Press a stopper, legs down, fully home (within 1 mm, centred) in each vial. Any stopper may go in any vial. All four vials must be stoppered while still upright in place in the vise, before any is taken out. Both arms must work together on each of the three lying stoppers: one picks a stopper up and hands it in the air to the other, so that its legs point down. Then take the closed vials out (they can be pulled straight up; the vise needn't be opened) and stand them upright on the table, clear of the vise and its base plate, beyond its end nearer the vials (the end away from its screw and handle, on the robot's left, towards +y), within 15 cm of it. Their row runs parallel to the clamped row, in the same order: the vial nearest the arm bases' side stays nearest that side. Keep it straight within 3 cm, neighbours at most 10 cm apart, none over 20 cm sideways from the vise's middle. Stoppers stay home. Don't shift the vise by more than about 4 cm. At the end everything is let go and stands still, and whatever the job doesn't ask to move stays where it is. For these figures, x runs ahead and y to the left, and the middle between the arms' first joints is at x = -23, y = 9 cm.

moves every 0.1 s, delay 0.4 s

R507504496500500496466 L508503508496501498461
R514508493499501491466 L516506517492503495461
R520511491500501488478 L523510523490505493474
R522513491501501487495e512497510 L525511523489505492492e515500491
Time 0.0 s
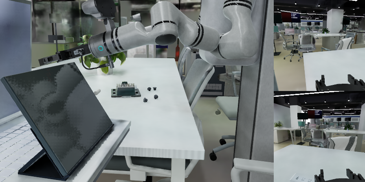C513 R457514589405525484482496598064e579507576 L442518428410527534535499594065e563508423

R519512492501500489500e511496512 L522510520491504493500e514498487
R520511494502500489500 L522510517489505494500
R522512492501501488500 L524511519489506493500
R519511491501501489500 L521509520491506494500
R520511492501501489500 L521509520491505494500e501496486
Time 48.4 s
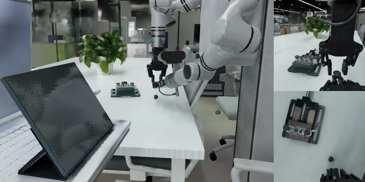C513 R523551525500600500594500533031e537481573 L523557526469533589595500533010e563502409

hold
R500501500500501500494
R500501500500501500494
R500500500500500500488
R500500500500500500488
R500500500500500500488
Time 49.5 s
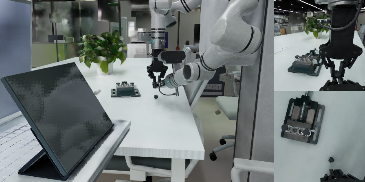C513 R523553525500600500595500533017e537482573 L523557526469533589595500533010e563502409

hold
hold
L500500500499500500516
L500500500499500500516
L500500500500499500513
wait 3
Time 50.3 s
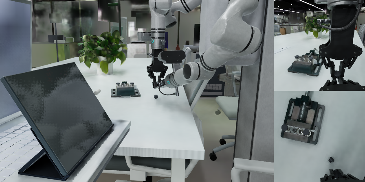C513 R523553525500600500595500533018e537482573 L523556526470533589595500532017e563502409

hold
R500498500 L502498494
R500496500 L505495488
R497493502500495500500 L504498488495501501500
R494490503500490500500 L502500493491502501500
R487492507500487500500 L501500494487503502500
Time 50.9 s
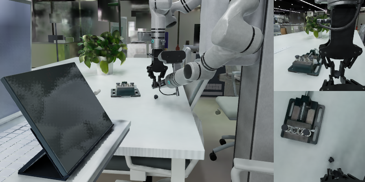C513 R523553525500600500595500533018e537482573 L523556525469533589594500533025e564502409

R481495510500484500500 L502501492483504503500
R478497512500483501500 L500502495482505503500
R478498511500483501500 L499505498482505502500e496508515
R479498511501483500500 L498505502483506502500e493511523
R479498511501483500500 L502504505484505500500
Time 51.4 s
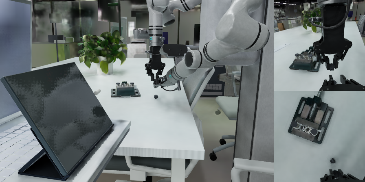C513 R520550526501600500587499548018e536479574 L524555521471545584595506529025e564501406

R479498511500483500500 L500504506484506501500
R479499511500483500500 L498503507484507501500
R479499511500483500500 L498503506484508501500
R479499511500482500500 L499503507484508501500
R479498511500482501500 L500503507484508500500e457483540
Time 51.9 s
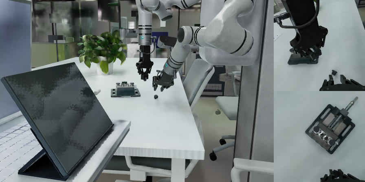C513 R509549532500600500566500575018e533473577 L524558520476570568597517516025e558503414

R479498511500483501500 L500502507484509499500e457476541
R480498511501483500500 L498502506484510500500
R479499510501483500500 L499502506484510499500
R480499508500484500500 L501502506485509498500e476471541
R484500508500487500500 L501501506488508498500e479470536
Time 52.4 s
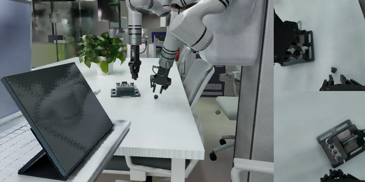C513 R498549537500600500536500593018e532469577 L523561522484587546598519498025e539499432

R488500505500490500500 L499500505491507499500
R491502503500491500500 L498501504492505499500
R493504501499491500500 L501502503492504499500
R495505501500492500500 L501501503494504499500e494479520
R495504502500494500500 L501500503495504498500e493478518
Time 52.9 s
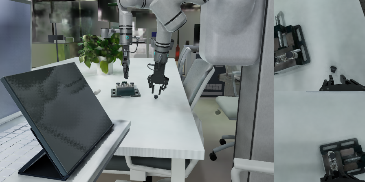C513 R488549542500600501507499600018e530465575 L522563524492597524597513479025e526486452

R495503501500494500500 L497499502495503499500
R497502500500497500500 L498501504491506498500
L500503505487509496500
L502501504492505498500
L504500503e504491512
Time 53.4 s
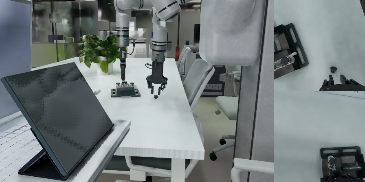C513 R485552544500600501493499600018e529465573 L521564525496599512595507471025e525478463

Le499494503
L498499501
hold
hold
hold
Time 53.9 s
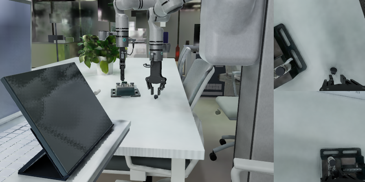C513 R485552544500600500491499600018e529465572 L521565526500600500593500462025e528473475

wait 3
R501500500
R501501500
hold
R501502501
R501503500
R501504500
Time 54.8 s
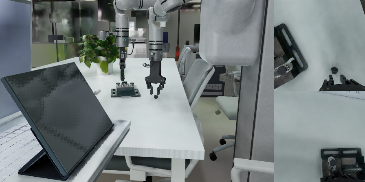C513 R485552544500600500491500600018e529465572 L521565526500600500593500462025e528472475

R500505500
R500506501
R500507501
R500507501
R500507500
R501507500
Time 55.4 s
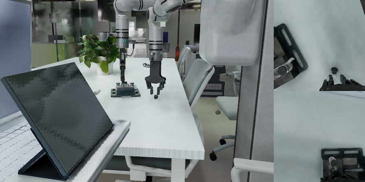C513 R485553543500600500491500600018e529466572 L521565526500600500593500462025e528472475

R501507500
R500506500
R501505500
R501504500
R500503500
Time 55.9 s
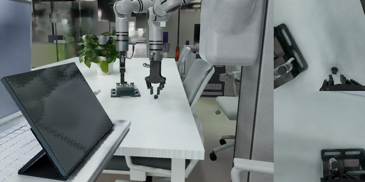C513 R485556543500600500491500600018e529467571 L521565526500600500593500462025e528472475

R501503500
R500500500
hold
hold
hold
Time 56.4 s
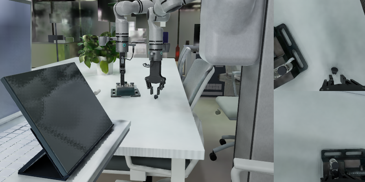C513 R485558543500600500491500600018e529468570 L521565526500600500593500462025e528472475

R500500500500500500514 L500503501
R500499500500500500514 L500506501500501500500
R500500500500500500510 L501504500
R500498500 L501504500
R500497500 L500507500e501495504
R500497500 L501506500e500494505
R500495500 L499502501
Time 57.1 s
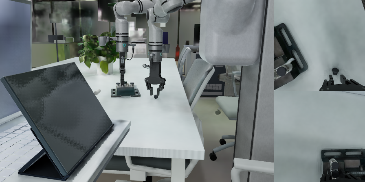C513 R485558543500600500491500600030e529468570 L521566526500600500593500462025e528472475

R500492500 L499503501
R499491500 L499504500
R499491500 L501505500
R499494499 L500503500
R499497499 L500504500e501495505
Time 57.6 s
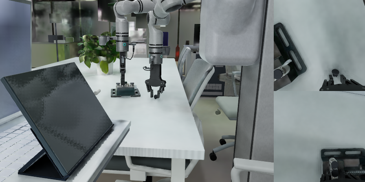C513 R485556544500600501491499600031e529468571 L521568526500600500592500462025e529471476

R499498500 L500506500e502495506
L499504501
L500502501
hold
R500500500 L500500500
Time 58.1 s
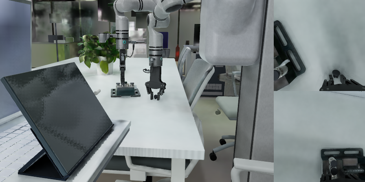C513 R485554544500600501491499600031e529466571 L521571526500600500593500462025e529471476

hold
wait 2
L500500500500500500475
L500500500500500500475
L500500500500500500486
L500500500500500500490
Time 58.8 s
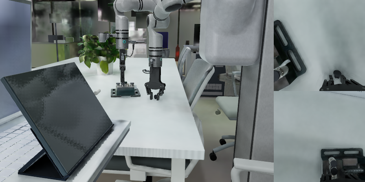C513 R485554544500600501491499600031e529466571 L521571526500600500593500462025e529471477

L500500500500500500490
L500500500500500500490
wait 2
L500499500
L500498500
L500493500
L500488500
L499490500503497501490
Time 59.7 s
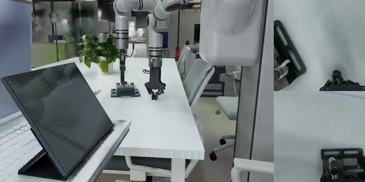C513 R485554544500600501491499600031e529466571 L521571526500600500592500462010e529470477

L498495500507495502490
L497497499511494503490e478491471
L496496499513492504490e478489468
R502495499500505500500 L496494499514492504490
R504489498500510500500 L496495500514492503490
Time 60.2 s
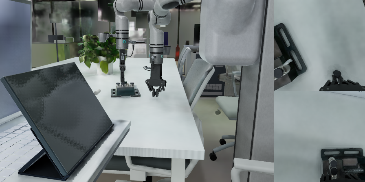C513 R485554544500600501491499600031e529466571 L522568526499600504593502464010e526469473

R511489496500514500500 L497496499514492503490
R518491493500517500500 L497495499514492503490
R521494492500517500500 L499495499514493502490
R520496492500517500500 L498496499515493502490e506528459
R521497492500517500500 L499497498515493501490e513534456
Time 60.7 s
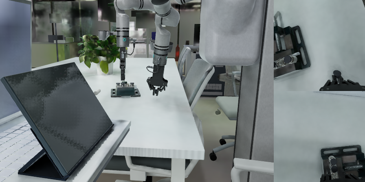C513 R486551542500600500502500600031e529466573 L521566526491596527597514481010e518468457

R521497492500517500500 L500497498515492500490
R521497492500517499500 L500496499515492500490
R521497491501517499500 L501497498515493499490
R522497490500517500500 L501497497515493499490e539534459
R522497489500517500500 L501497497515493499490e548535461
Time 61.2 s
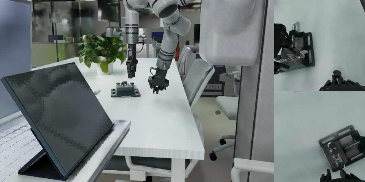C513 R497548537499600500535500594031e531468577 L521563527483585550598521498010e520479438

R522497491500517500500 L502497498516492497490
R521497489500517500500 L502497498516493497490
R522498490500517499500e504514493 L500497497515494497490
R521498489500516500500e504515492 L501497497515494497490
R514500493500509500500 L501498498510496498490e531509493
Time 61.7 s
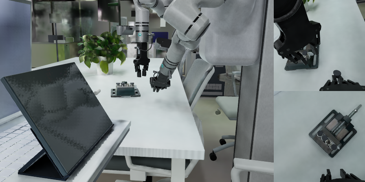C513 R508546532500600500565500576031e533471577 L522561527476568569597518515010e537494419

R511500494500508500500 L501499499508497498490
R512500494500511500500 L500496501510497498490
R514501493499509499500 L500498499509497498490
R509501496500506499500 L500498500506498499490
R505504498500505500500 L500498500505499499490
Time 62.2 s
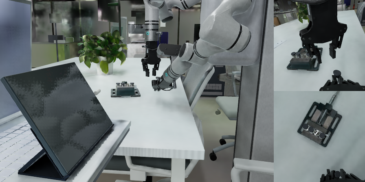C513 R517545528500600500583500555031e534476575 L522559526472551581596510526010e557501410

R504506497500506500500 L500498500506499499490
R505507498500506500500e500500500 L500499499506499499490
R505507498500506500500e500500501 L500498500506498499490
R503506499500506500500 L500497501506498499490
R503506499500505500500 L500498500505499499490e493498500
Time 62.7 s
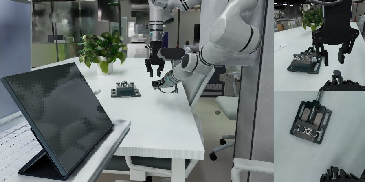C513 R521545526500600500591500542031e535478574 L523558526471541586595504530010e562502409

R503504498 Le490497499
R501501499 L498500499501499497490
hold
hold
hold
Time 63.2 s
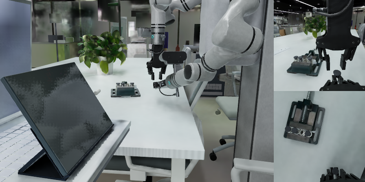C513 R523548525500600500594500533031e536479574 L523557526469533589595501532010e564503409

hold
R501503499
R502506499
R502507500
R500507501
R500508500
R501508500
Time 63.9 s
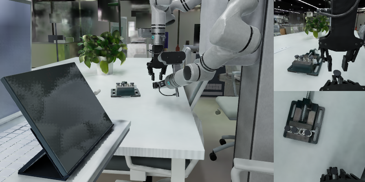C513 R523549525500600500594500533031e536480574 L523557526469533589595500532010e562502409

R501505500
R500502501
hold
hold
R500501500501501499494
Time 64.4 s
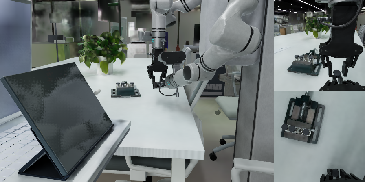C513 R523552525500600500594500533031e537482574 L523557526470533589595500532010e562502409

R500501500501501499494
R501499500500500500488
R501499500500500500488
R500500501500500500488
R500500501500500500490
R500500501500500500494
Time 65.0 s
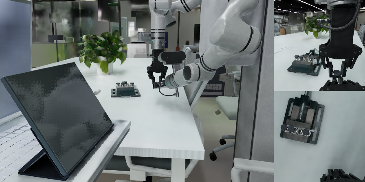C513 R523553524500600500595500532024e537482573 L523557526470533589595500532010e562502409

R500500501500500500494
R500500501500500500494
R500500501500500500504
hold
hold
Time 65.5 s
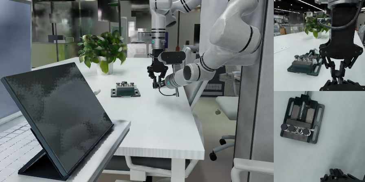C513 R523553524500600500595500533017e537482574 L523557526470533589595500532010e562502409

L500500500500500500516
L500500500500500500516
L500500500500500500513
R500500498
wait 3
R500498499 L502498494
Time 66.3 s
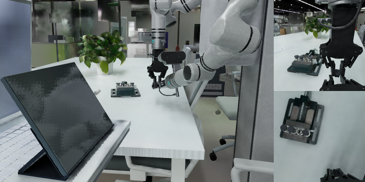C513 R523553525500600500595500532017e537482574 L523557526470533589595500532025e563502409

R500496499 L504495488
R497493501500495500500 L504495483496500499500
R495491503500490500500 L504496482492500497500
R488493507501487500500 L498495476487499496500
R483495510501484500500 L494495470483499495500
R481496510500483501500 L491494468483500494500
R482498511500483501500 L489495469483500494500
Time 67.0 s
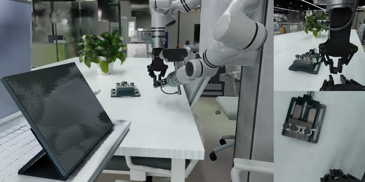C513 R523551525500600500593500538017e537480574 L524555521470536588595500532025e563499404

R482499511500483500500 L488493470482500495500e476485494
R481499511500483500500 L488492471483501496500e472484498
R481498511500483500500 L489493472484501495500
R482499511500483500500 L488493471483500495500
R482499511500482500500 L488491472483501495500
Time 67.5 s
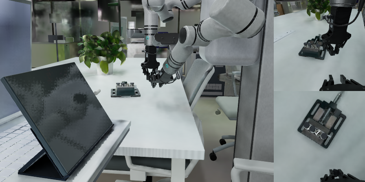C513 R515550530500600500576500565017e535475577 L520551507475563574594499533025e556490396

R482499511500482500500 L487491473483501495500
R482499511500483501500 L486491472483501496500
R483499511500483501500 L487490472483501496500
R482499511500483500500 L487490472483500495500
R482499510501484500500 L487490474484500495500e478478518
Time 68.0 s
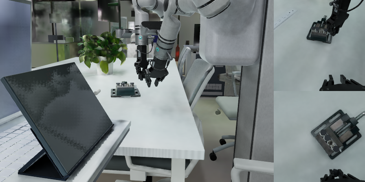C513 R506549535501600500548500587017e533470579 L515548492483584551594499533025e538478398

R489499506501491500500 L492493484491501497500e489490511
R491499504500492500500 L494495487492500497500
R490500506500490500500 L495496484490500497500
R490500506500491500500 L493494486491501498500
R493500504500493500500 L496497489494501498500
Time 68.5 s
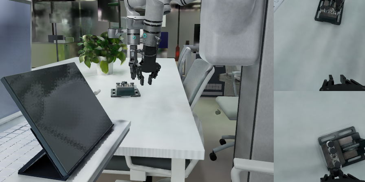C513 R497549540500600501519499598017e532467579 L509543478491596525594500533025e524464405

R495501503500494500500 L496500491494500498500
R496503502500494500500 L497502491494500498500
R496503501500495500500e501505498 L497501494495501498500
R496503501500495500500 L498502494495500498500
R498504502500495500500 L498502494495500499500
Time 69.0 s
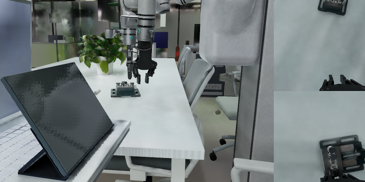C513 R493550543501600500504500600017e531466578 L506542471496599512594500533025e520460410

R498504502500495500500 L499502494495501498500
R498504501500496500500 L499501495496500498500
R499502501
hold
hold
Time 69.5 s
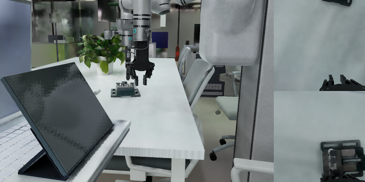C513 R491551544500600500493500600018e531467577 L504542467499600502594500533025e517458414

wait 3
R500501500
hold
R501503500
R500505500
R501506500
R501505500
R500506500
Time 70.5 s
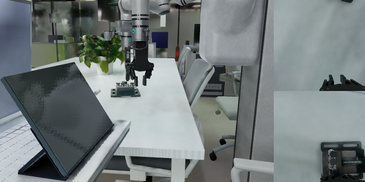C513 R491552544500600500491500600018e531467577 L504543466500600500594500533025e517458415

R500507500
R500507500
R500507500
R501507500
R501506500
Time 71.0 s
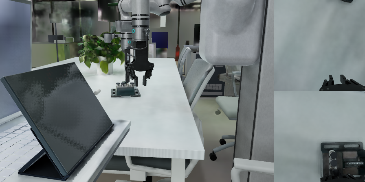C513 R490554544500600500491500600018e531468576 L504543466500600500594500533025e517458415

R500505500
R500504500
R500503500
R500500500
hold
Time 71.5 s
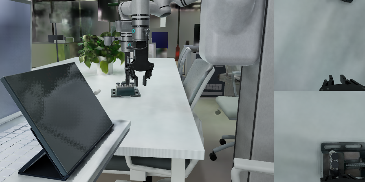C513 R490557544500600500490500600018e532470576 L504543466500600500594500533025e517458415

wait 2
R500500500500500500514
R500499500500500500514
R500501500499500504510
R499502500499500508500
R500505503500500505500
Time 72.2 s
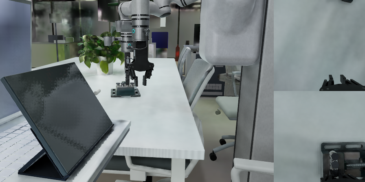C513 R490558544500600500490500600019e532470576 L504543466500600500594500533025e517458415

R500506503
R500503501
hold
hold
hold
